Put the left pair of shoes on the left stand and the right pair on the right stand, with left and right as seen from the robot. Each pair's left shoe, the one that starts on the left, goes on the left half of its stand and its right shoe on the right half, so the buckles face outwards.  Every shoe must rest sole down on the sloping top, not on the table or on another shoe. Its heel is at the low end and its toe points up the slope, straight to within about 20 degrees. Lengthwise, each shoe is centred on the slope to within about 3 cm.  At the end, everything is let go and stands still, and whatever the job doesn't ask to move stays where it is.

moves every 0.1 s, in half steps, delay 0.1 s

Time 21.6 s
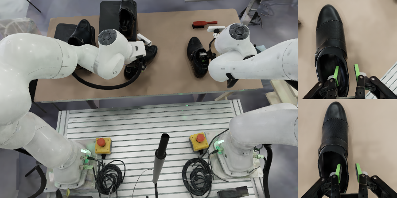C565 R576717406496594535600502504029e608596291 L488717394528593526580492441029e409597302

R498502502500500500475 L500502502500500500476
R498500502500500500484 L500502502500500500485
R498500500500500500492 L500502502500500500493
R500500500500500500494 L500502502500500500494
R500502500500500500494 L500502502500500500494
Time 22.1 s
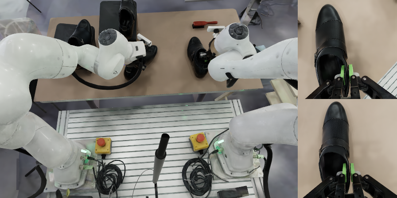C565 R576717406496594535600502504006e608596291 L488717394528593526580492441007e408597302

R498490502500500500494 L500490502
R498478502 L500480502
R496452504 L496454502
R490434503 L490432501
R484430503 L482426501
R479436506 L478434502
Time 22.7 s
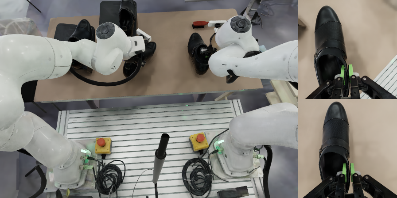C565 R575706407497594535600502504006e610597285 L487706395528593525580492441006e405596297

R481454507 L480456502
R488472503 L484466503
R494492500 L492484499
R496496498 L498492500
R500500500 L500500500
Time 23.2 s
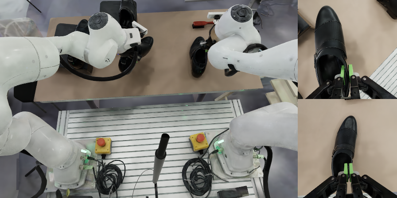C565 R572699409497594535600502504000e612598282 L483700395528593525580492441006e401596292

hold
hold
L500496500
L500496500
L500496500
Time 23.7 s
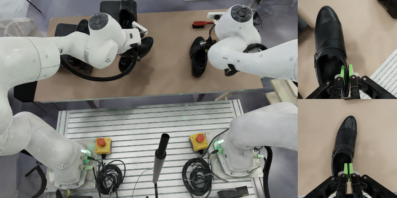C565 R572699409497594535600502504000e612598282 L483700396528593525580492441006e401596292

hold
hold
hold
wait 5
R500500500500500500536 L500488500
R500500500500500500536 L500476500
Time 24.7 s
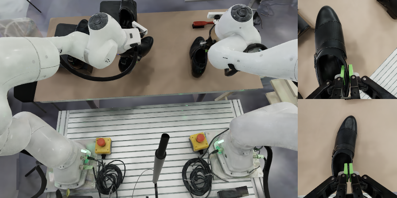C565 R572699409496594535600502504002e612598283 L483700395528593526580492441006e400596291

R500498498500500500534 L500452500
R500498498500500500526 L498438500
R500496498500500500518 L494430500
R500496496500500500510 L488434499
R502494496 L478440498500496500494
